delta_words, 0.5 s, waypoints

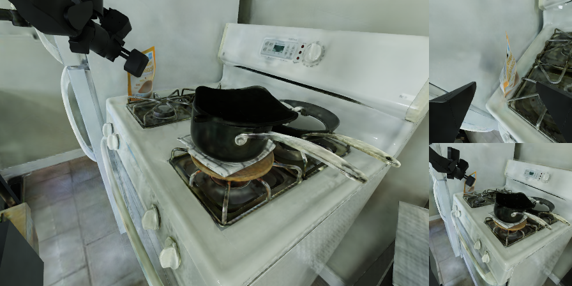R -264 105 635, 3 40 92, 88 43 -22, 86. Camera 283, 2 53 85, 100 -4 0

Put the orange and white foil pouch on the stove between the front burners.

R right 6 down 30 away 55 cw 1 tipright 1
